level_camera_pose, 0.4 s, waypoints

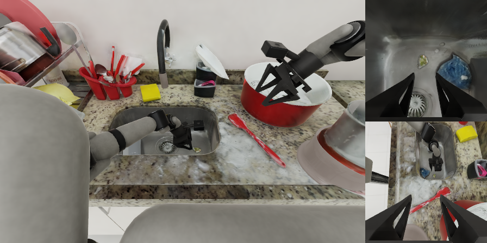R 224 269 371, -57 82 3, 4 0 100, 61. L 35 599 453, 49 87 -1, 0 -1 -100, 46. Base. Camera 476, 0 71 71, 100 0 0
R556567343443582503504500600061 L509650363549587499500499400046 B500500500

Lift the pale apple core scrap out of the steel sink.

R556567343443582503504500600062 L516662364550587499499499400047
